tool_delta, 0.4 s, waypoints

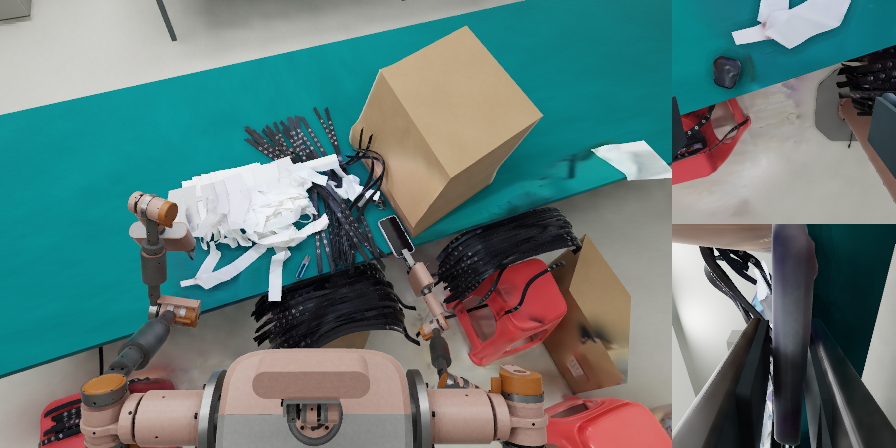R 285 1412 625, -40 0 92, 0 100 0, 12. L -447 1100 477, -2 100 -2, 100 2 0, 78. Camera 1419, 1 88 47, 100 -2 0

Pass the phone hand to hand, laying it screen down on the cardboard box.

R493471497498500500488 L510538498505517516469
